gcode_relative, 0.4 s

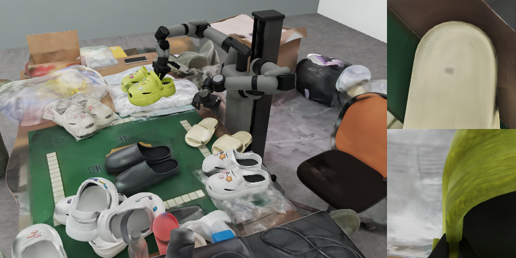R 386 -194 155, 26 6 -96, -22 98 0, 5. L 222 119 108, -25 -27 -93, -72 69 0, 89. Camera 798 1497 1013, -28 -78 -56, -94 34 0

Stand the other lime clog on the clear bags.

T1 G91 G1 X-7.9 Y-38.1 Z-9.9 A0.3 B-0.7 C-5.2 S0.0
